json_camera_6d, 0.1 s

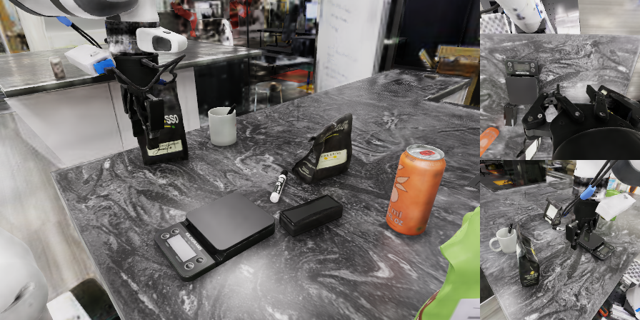R -190 -41 612, -4 89 45, -62 -38 69, 68. Camera 388, -3 -88 -47
{"arm": {"position": [-0.190, -0.041, 0.612], "rotation": [-0.784, 0.251, -0.568, -0.619, -0.379, 0.687], "gripper": 0.068}}

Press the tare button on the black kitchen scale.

{"arm": {"position": [-0.158, -0.013, 0.578], "rotation": [-0.780, 0.178, -0.600, -0.618, -0.370, 0.693], "gripper": 0.027}}
